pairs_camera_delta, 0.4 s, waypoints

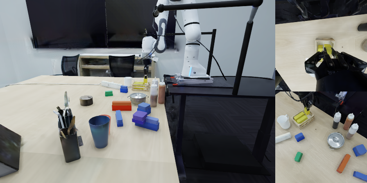R 77 -133 1381, -1 95 31, -20 30 -93, 26. Camera 430, 0 -95 -31

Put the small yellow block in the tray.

position x=+8 y=-3 z=-2 rotation rx=-0.1 ry=+0.7 rz=-0.2 grip=-26
